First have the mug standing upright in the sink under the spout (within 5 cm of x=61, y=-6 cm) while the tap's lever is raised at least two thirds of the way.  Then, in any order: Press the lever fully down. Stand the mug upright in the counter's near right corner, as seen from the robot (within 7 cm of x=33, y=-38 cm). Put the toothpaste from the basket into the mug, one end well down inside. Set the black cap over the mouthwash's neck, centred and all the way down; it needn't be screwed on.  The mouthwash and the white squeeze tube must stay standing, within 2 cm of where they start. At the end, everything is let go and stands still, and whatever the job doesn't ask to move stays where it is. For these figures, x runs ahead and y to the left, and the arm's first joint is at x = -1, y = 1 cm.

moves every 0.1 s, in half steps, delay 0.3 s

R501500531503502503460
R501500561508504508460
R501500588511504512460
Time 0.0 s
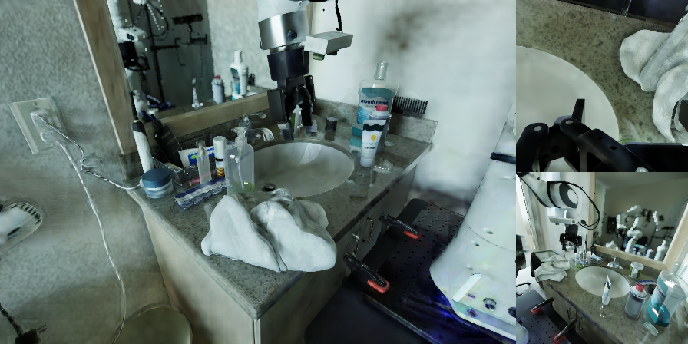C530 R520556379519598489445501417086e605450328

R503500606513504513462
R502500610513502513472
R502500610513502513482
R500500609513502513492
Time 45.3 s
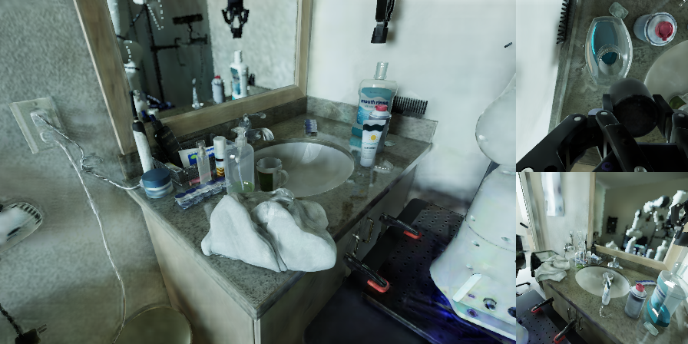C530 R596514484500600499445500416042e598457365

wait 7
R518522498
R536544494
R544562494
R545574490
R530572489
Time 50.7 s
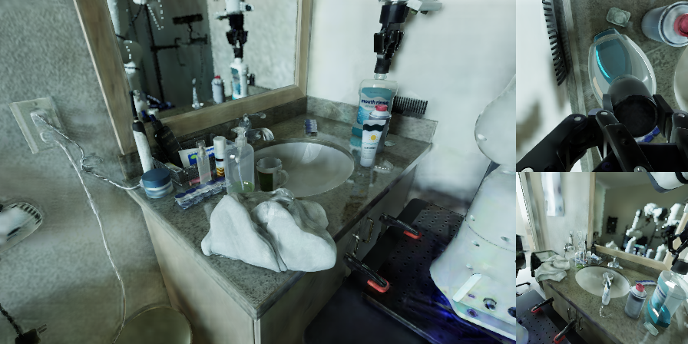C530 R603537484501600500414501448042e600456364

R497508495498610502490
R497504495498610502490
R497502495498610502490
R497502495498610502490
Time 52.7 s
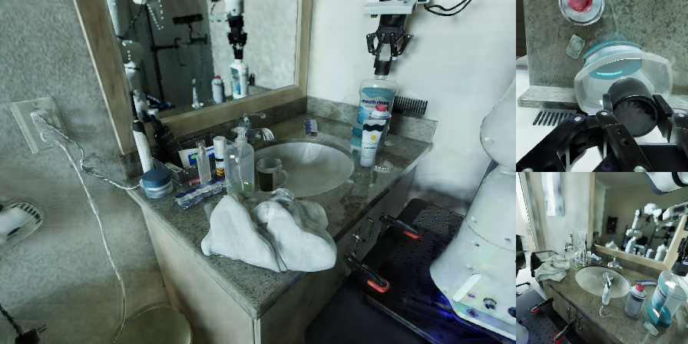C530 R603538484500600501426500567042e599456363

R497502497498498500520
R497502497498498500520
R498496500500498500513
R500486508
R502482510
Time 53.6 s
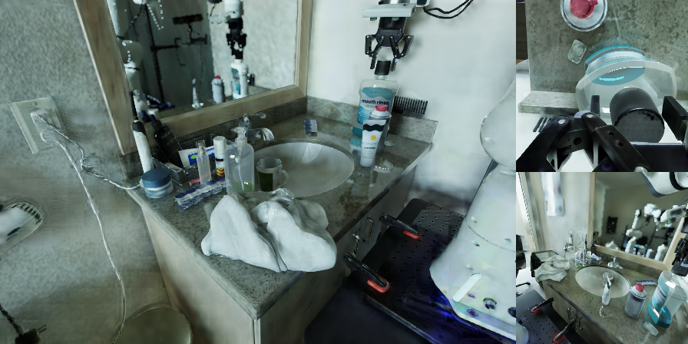C530 R603540483500600499426500567062e599456363

hold
hold
hold
hold
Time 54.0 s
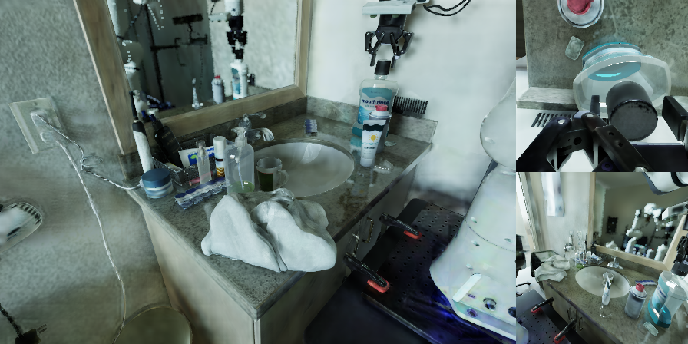C530 R603538484500600501426499567062e599456363

R495462495500496498500
R488422490500494500500
R462434478506482499500
R439462466510472498500
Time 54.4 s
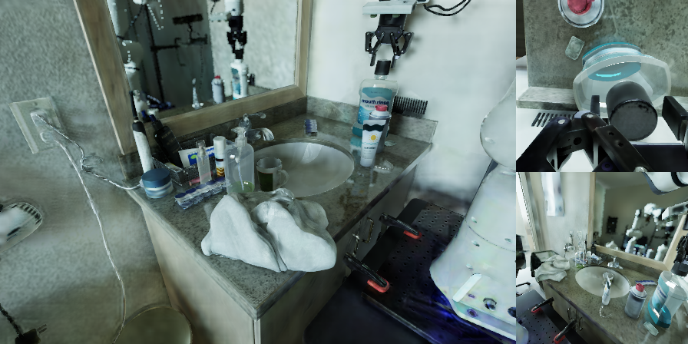C530 R603538483500600500425500566062e599456363

R436496459509470496500
R432524452511468495500
R432538452515464495500
R439540454516466497500
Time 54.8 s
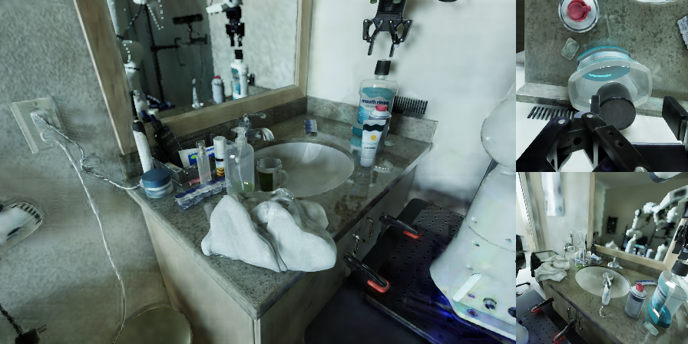C530 R596529481498600502419497558062e600454359

R436540451518466496500
R433538447518464496500
R438536450518466496500
R433538449518466496500
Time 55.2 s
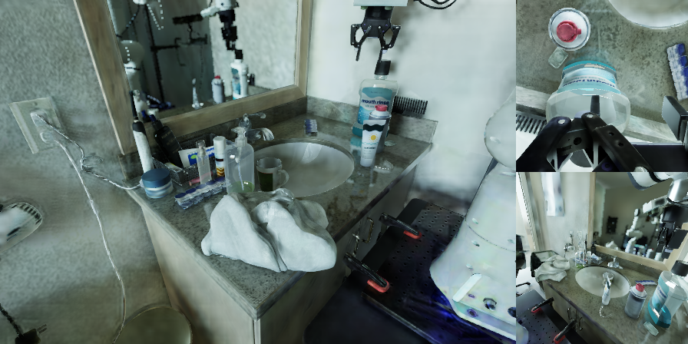C530 R585534476498600506411495544062e601452353

R431542450518464498500
R434542453518466498500
R432546452518464498500
R432548452520464498500
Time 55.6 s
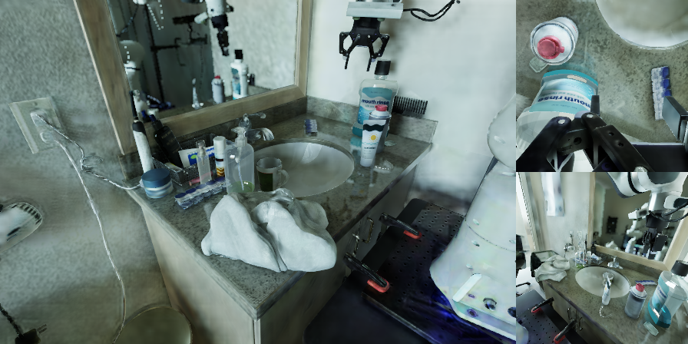C530 R574539470497599510404494529062e602451347

R432548452520464498500
R430550452520466498500
R430552452518466498500
R428552452518466498500
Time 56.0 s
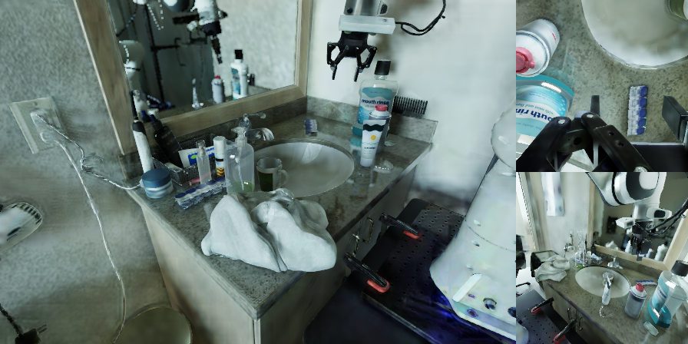C530 R563546464494599515401492512062e603451344

R428552452518464498500
R428552454518464498500
R428552454518464498500
R429554456518464500500
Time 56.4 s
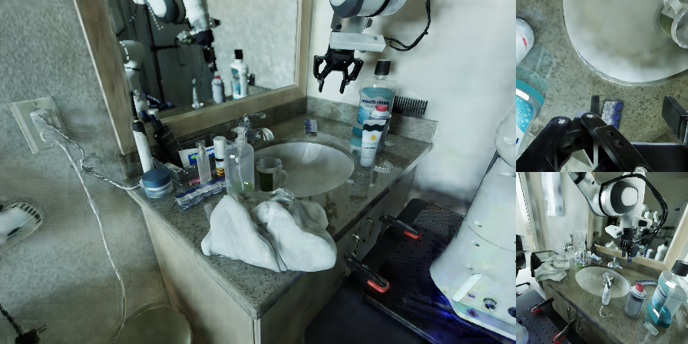C530 R552554458492598520400493496062e602450342

R427556457518464500500
R425558459516466498500
R423560460516466498500
R422560462516466498500
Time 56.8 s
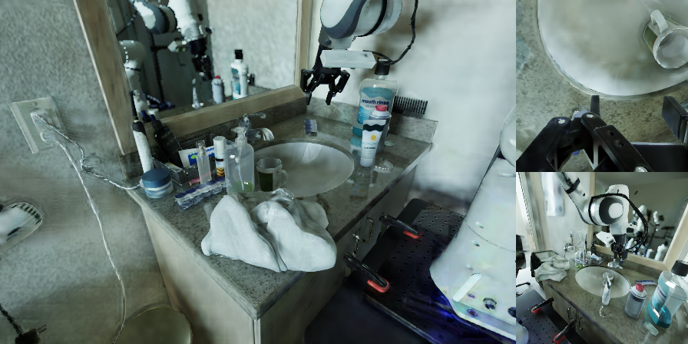C530 R542561452488596524403493478062e601450342

R422560462516464500500
R422562462516464500500
R422562462516464500500
R422562462516464500500
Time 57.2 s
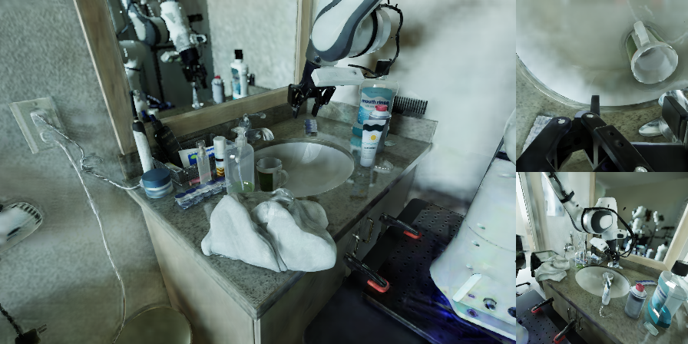C530 R530569446484595527407495463062e597451345

R428570469516466500500
R433578474515466501500
R440580479513470501500
R456564485510476500500
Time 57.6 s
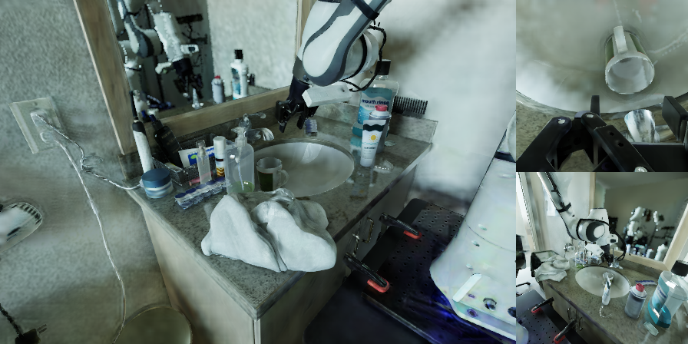C530 R520578441480593530414498448062e591453349

R463556490509480502500
R466546495509482502500
R467540499509484502500
R469536501509486502500
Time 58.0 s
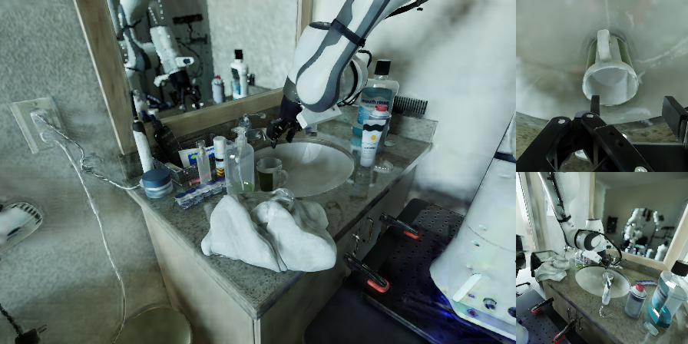C530 R514588439478593530421501439062e584455355

R472530502507488503500
R473526500507488503500
R476522501507490505500
R475518499507490505500
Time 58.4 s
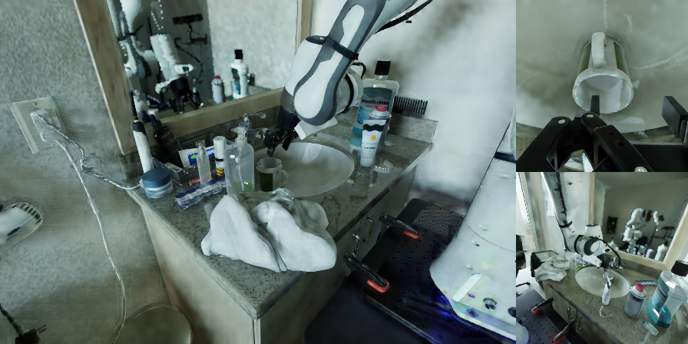C530 R512594438476592530424502435062e579458359

R477518497507490505500
R477518497507490503500
R479512497505492503500
R479508497505492503500
